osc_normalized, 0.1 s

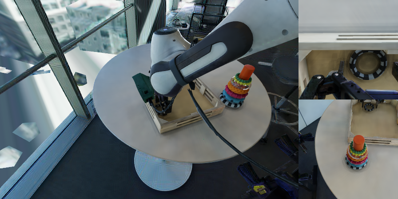R 646 252 18, 0 -1 -100, 99 -15 0, 77. Camera 271 523 549, 60 -34 -72, -48 -88 1

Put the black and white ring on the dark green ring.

[-0.008, -0.004, 0.007, -0.011, 0.006, 0.004, -0.77]
